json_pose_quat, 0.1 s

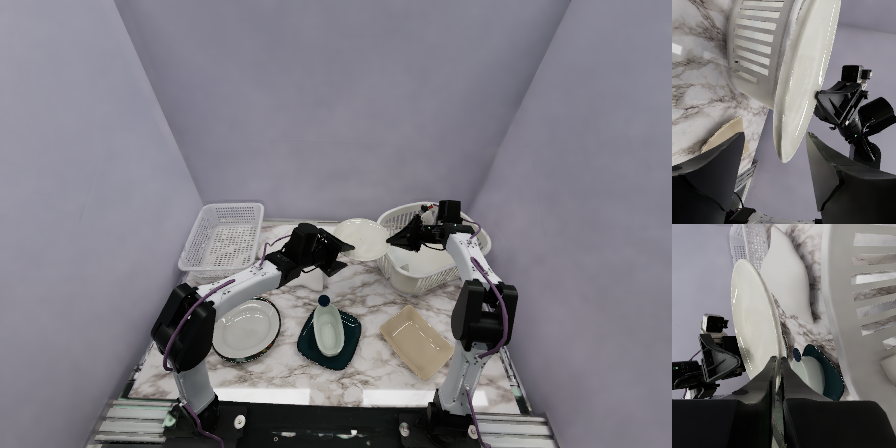R 468 -199 240, 47 76 -45, -4 -49 -87, 4. L 406 -50 232, 64 -62 -46, 33 -32 89, 64. Camera -127 -23 902, 71 1 -71, 3 -100 2
{"right": {"position": [0.468, -0.199, 0.240], "rotation": [0.486, -0.840, 0.140, -0.197], "gripper": 0.004}, "left": {"position": [0.406, -0.050, 0.232], "rotation": [0.479, 0.786, 0.333, 0.203], "gripper": 0.064}}

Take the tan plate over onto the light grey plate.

{"right": {"gripper": 0.000}, "left": {"position": [0.409, -0.051, 0.235], "rotation": [0.482, 0.783, 0.336, 0.206]}}
